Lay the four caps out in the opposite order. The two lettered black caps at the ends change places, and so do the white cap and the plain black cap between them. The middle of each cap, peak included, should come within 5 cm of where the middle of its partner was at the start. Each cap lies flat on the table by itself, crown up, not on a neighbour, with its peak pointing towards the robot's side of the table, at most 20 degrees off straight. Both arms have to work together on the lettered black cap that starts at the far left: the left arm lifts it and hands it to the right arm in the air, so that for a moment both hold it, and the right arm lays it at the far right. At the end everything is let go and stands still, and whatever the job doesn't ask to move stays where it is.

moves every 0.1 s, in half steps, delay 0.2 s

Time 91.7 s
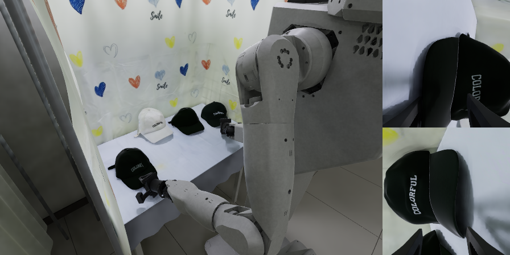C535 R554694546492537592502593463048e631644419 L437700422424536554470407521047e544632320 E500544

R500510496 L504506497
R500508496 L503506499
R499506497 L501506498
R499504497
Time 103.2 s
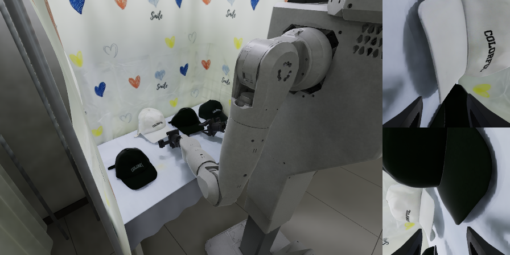C535 R515693529418535545531594483049e645641446 L463692507451536579480407531047e530643367 E500544

R503512495
R503512495
R502510496
R504508497
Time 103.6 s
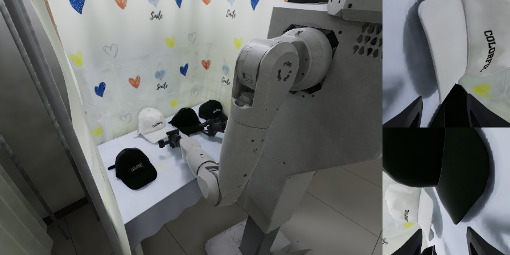C535 R515693529418536545531593483049e645641446 L463692507451536579480407531047e530643367 E500544

R503506499
R501504498
hold
hold
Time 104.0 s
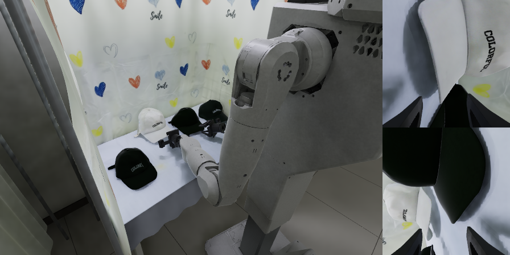C535 R515694529418536545532593483049e645641446 L463692507451536579480407531047e530643367 E500544

R496506500 L498506504500502500500
R490508502 L495510506
R486510502 L492512507498502499500
R482508500 L490510511500502500500
R478502500499498502500 L491506513
R479502503 L490508511501504498500
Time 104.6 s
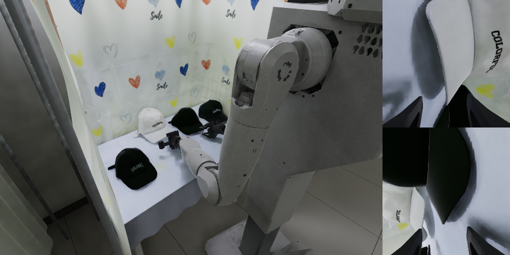C535 R515698528419538545534592482049e644641446 L463694507452537579480407532047e529643367 E500544

R480504503 L491510509
R482506500 L489508508
R486508497 L490510506
R489508499 L494510504
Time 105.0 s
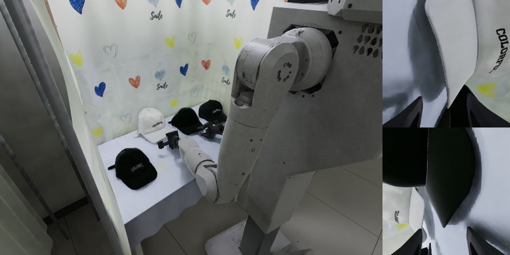C535 R513699529419538544534592482049e641641447 L462696509453537580481407532047e528643369 E500544

R493510501 L496514503
R496512500 L499514502
R500500500 L500500500
R500500500 L500500500
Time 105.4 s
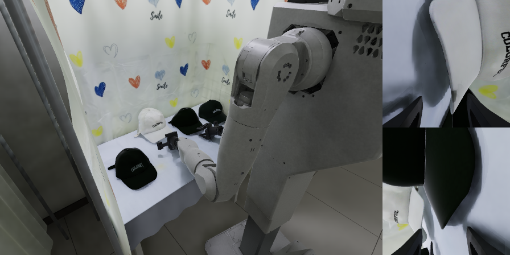C535 R511700529418537544532593483049e639641447 L461698509453537580481407532047e528643371 E500544

L498504499
L497504501
R492496503 L496498507
R487492507 L494496512
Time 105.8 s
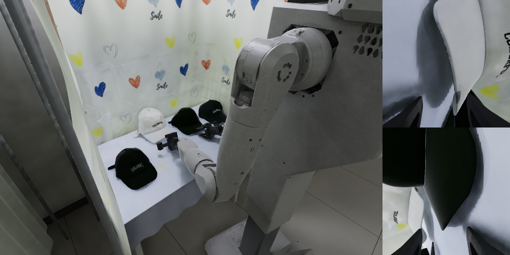C535 R511700529418537544533593482049e639641447 L461698509453537580481407532047e527643371 E500544

R476494512 L485496526
R465496516 L478496538
R458496517 L475496545
R456496516 L476494548
R471494508503500504500 L485492530502500501500
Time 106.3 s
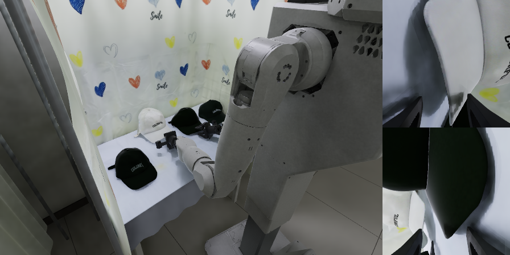C535 R508700531419538544533593482049e636640449 L458698514453537580481407532047e526643375 E500544

R485490503504500506500 L493490514504500502500
R496488498505500512460 L500490500511500505460
R502488496506500514460 L503490495513500509460
R510472498507500517464 L502464492519500516466
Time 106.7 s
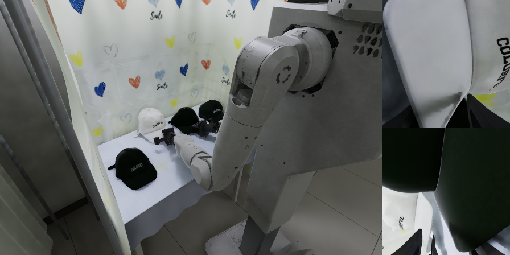C535 R503697533417534545530594484042e631640451 L455695519453534581483406529041e524642381 E500544

R514454503504500518485 L499454488517500520480
R515448501503500515495 L496452482518500522484
R512442499504502518500 L495464479516500522491
R507436495503502520500 L489460478518498522494
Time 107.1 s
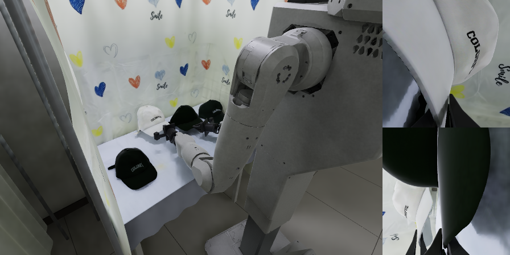C535 R503690532414522545519598490004e634640449 L455681521450510586498401510008e525642379 E500544

R504430493503502521500 L485446486521498524495
R501454498502500514497 L488460494514500516495
R501482503499500506497 L489484499504500506495
R500494504 L493494501
